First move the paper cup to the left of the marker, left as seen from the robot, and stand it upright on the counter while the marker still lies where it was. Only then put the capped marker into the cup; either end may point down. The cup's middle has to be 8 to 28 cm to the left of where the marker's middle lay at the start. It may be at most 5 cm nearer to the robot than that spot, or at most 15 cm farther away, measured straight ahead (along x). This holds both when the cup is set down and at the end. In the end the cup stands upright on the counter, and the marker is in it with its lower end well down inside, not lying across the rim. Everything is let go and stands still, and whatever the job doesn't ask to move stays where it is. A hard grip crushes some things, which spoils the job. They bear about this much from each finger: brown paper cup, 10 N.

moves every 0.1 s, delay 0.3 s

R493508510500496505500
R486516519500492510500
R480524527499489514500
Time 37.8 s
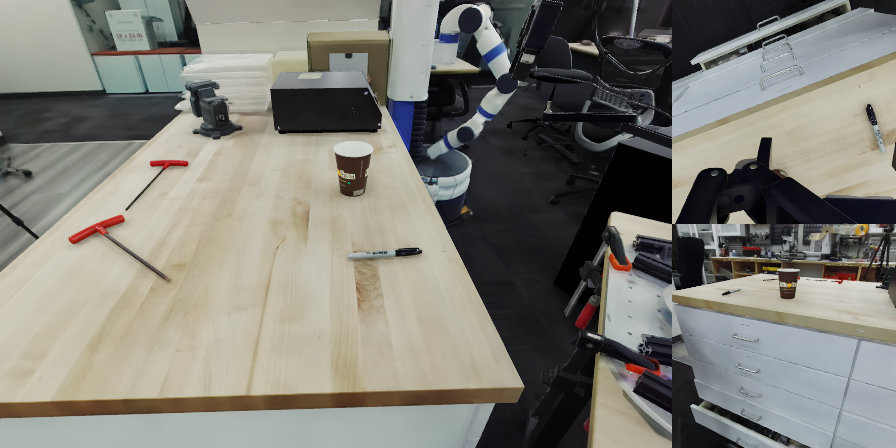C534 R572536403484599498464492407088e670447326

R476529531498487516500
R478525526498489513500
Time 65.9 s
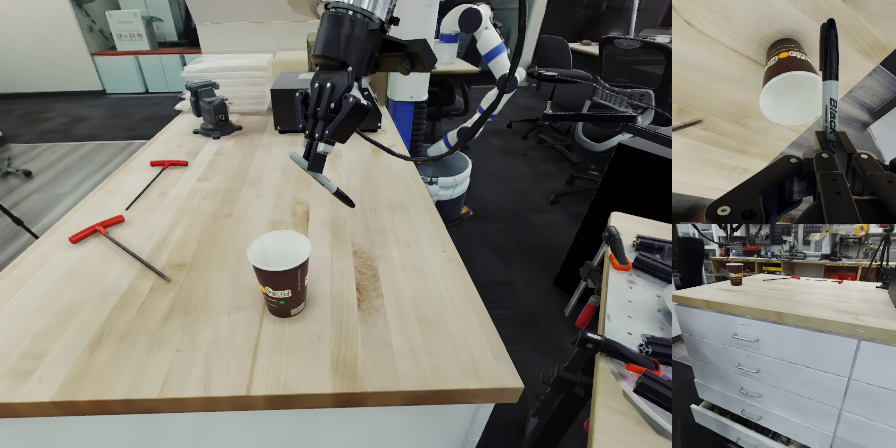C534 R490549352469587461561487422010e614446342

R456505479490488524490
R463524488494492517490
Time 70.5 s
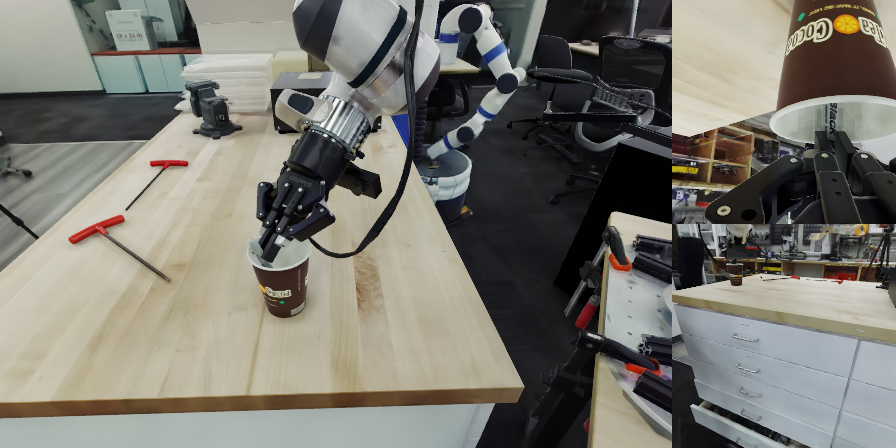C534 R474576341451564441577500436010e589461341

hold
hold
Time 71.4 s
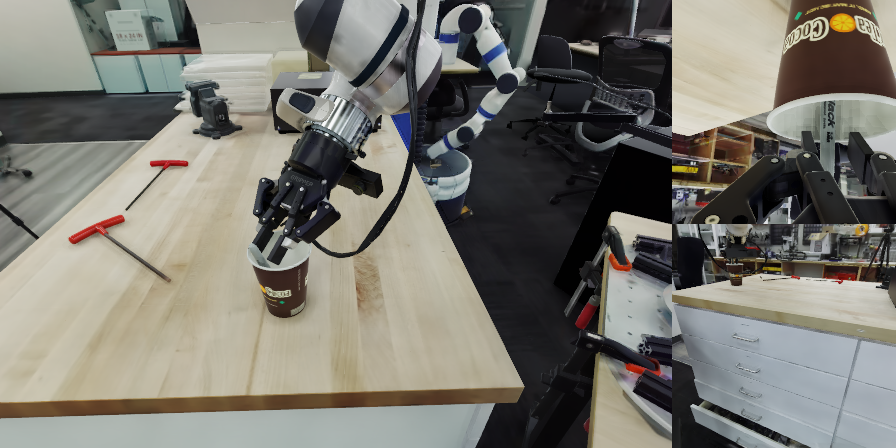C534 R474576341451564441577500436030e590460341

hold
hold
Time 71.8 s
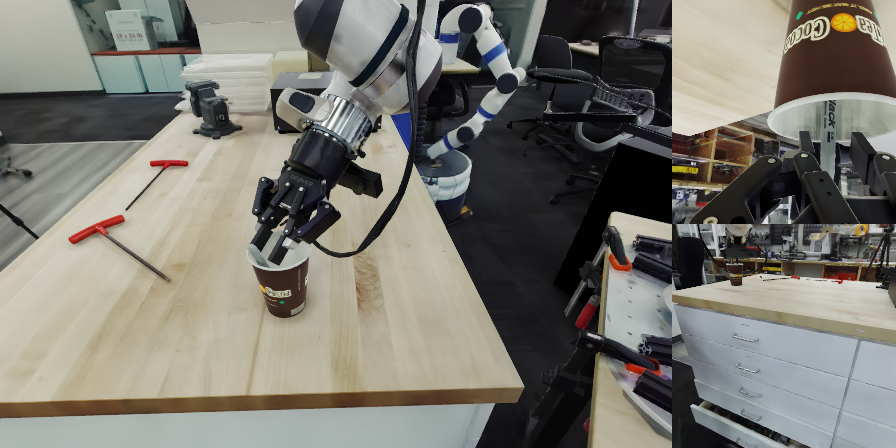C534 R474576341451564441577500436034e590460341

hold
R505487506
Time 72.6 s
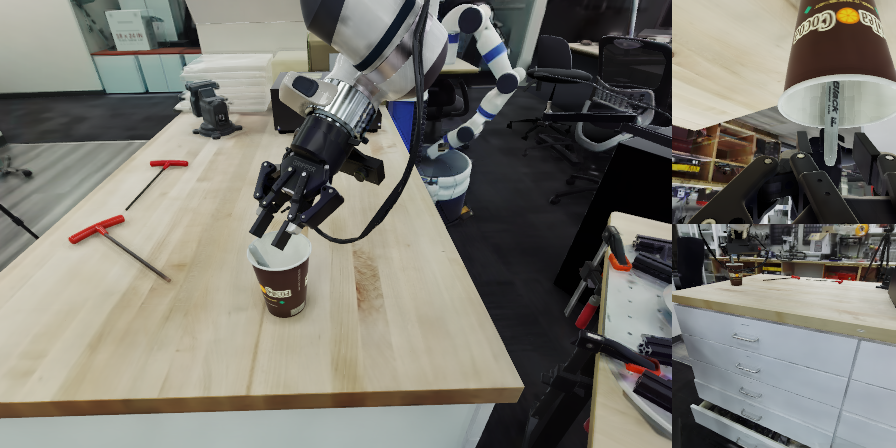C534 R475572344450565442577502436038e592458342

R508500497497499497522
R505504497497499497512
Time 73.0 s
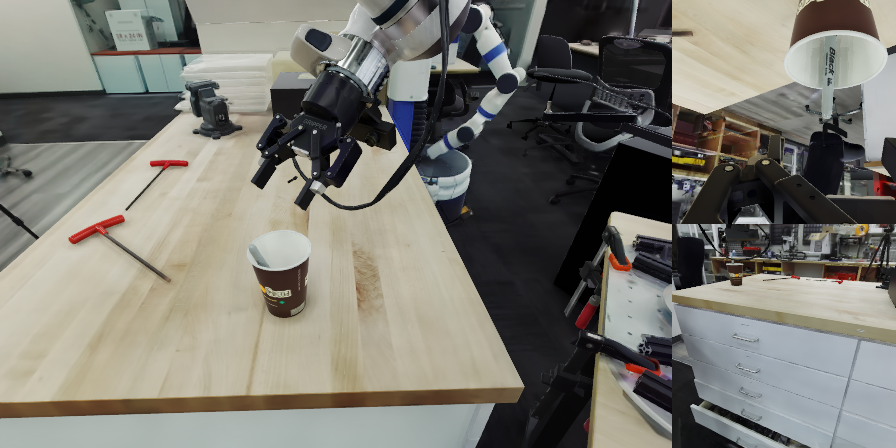C534 R479559349449564443576503435081e601452343

hold
R497499501
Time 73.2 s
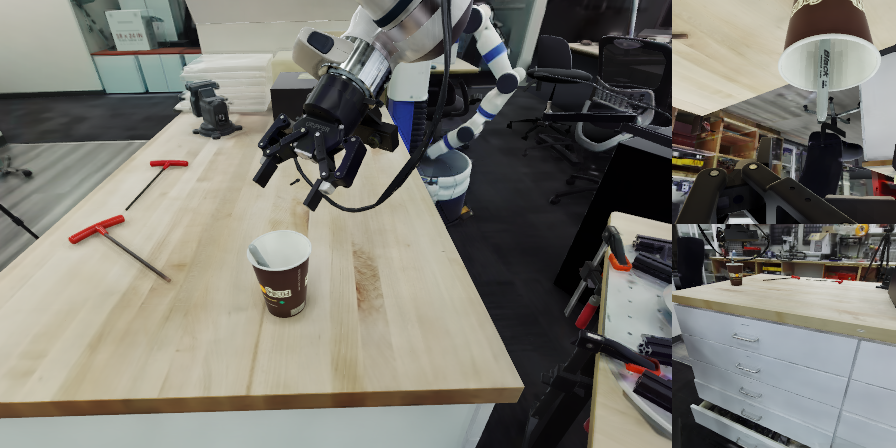C534 R480560348450564442576502436088e601452343

R496499501
R495499501
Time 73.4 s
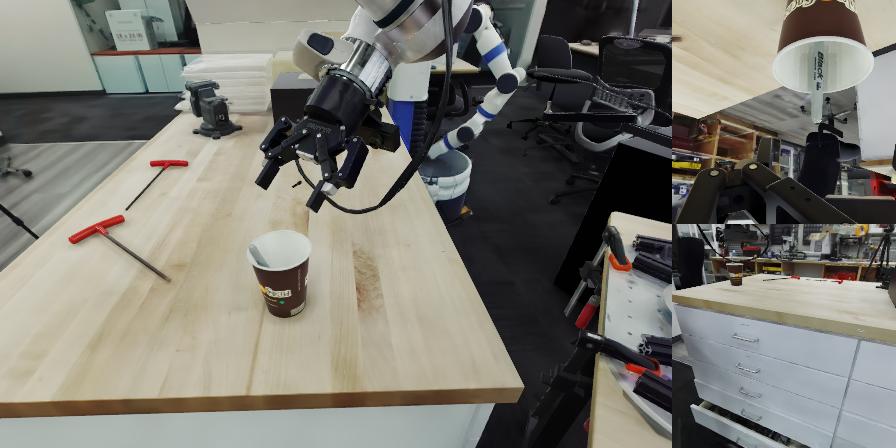C534 R481560348451565442577500436088e601452343

R496500500
R497501500
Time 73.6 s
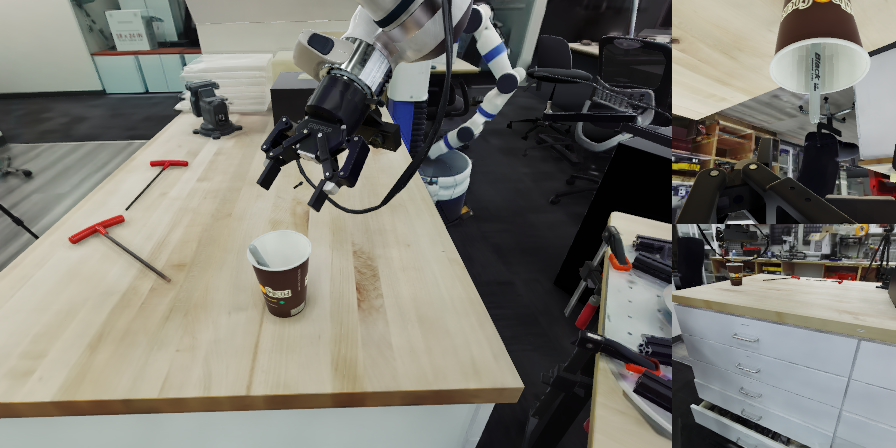C534 R481560348451565441577499436088e601452344

R498502500
R499502500
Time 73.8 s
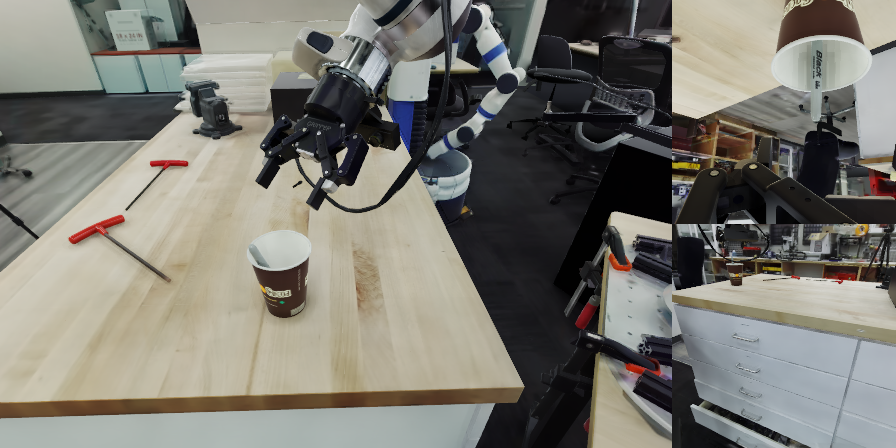C534 R480560348451564441577499436088e601452344

hold
hold
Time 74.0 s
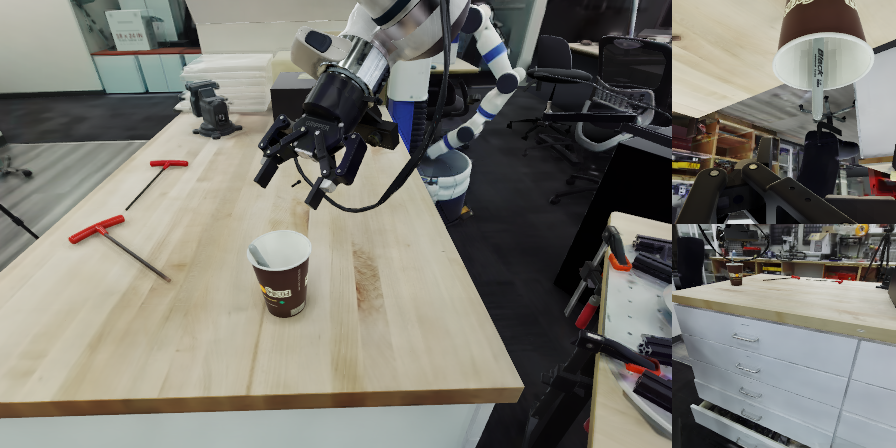C534 R480560348451564441577499436088e601452344

hold
hold
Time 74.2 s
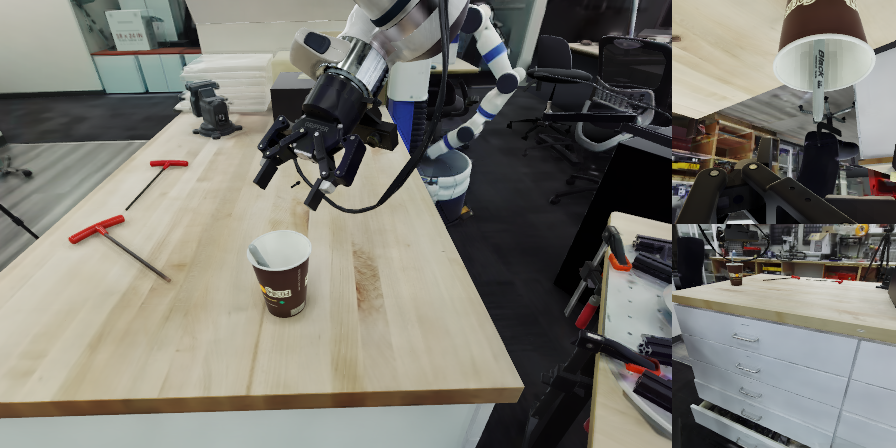C534 R480560348452565441577499436088e601453344

hold
hold
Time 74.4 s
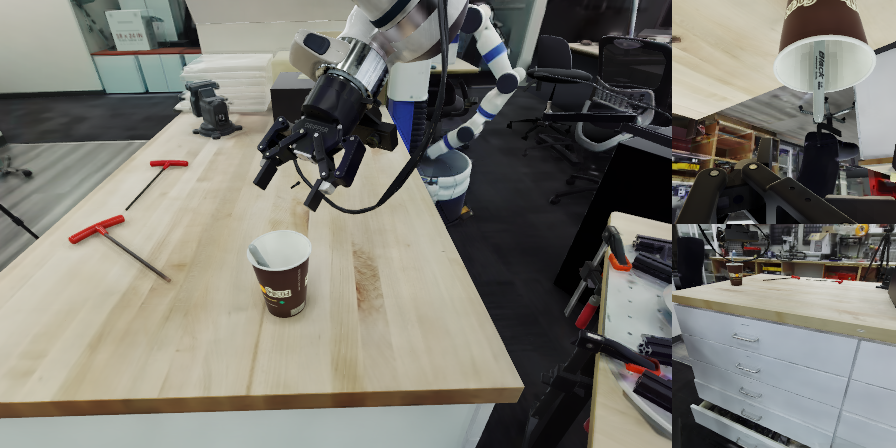C534 R480560348452565441577499436088e601453344

hold
hold
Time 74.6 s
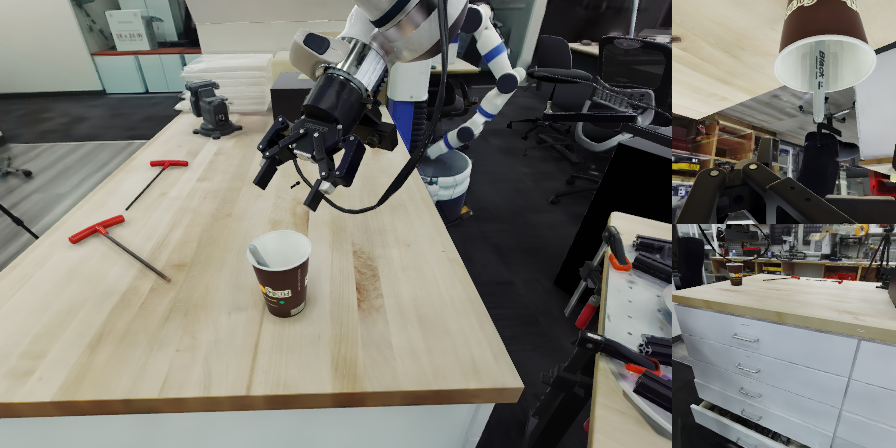C534 R480560348452565441577499436088e601453344

hold
hold
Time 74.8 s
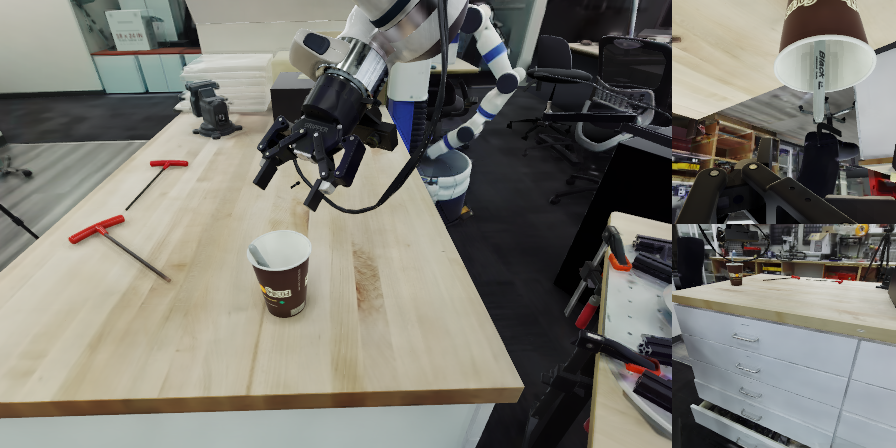C534 R480560348452565441577499436088e601453344

hold
hold
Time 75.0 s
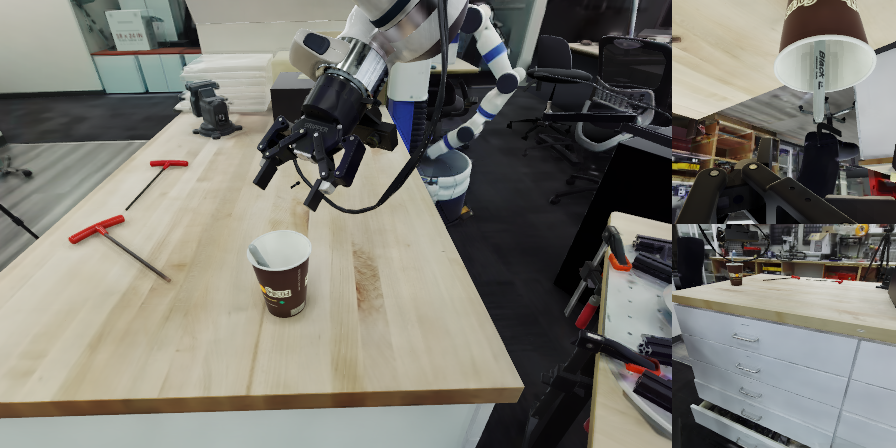C534 R480560348452565441577499436088e601453344

hold
hold
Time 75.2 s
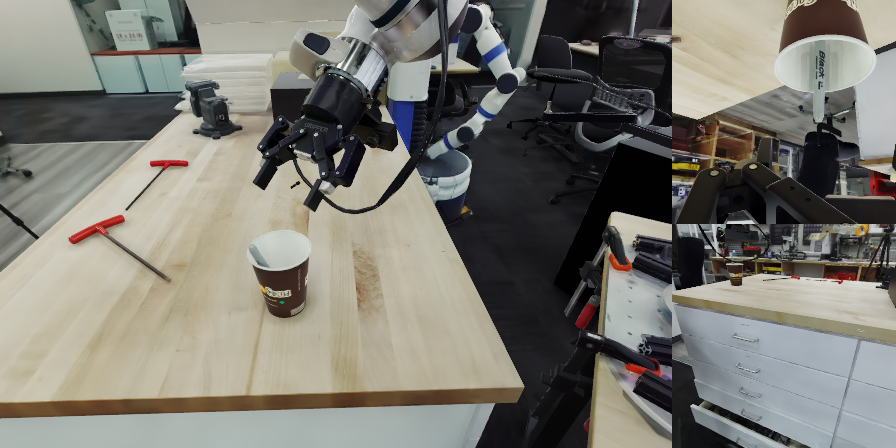C534 R480560348452565441577499436088e601453344

hold
hold
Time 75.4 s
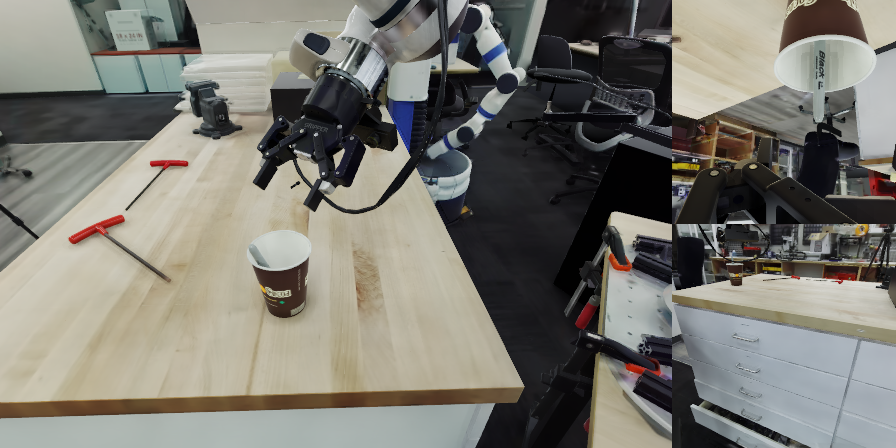C534 R480560348452565441577499436088e601453344

done
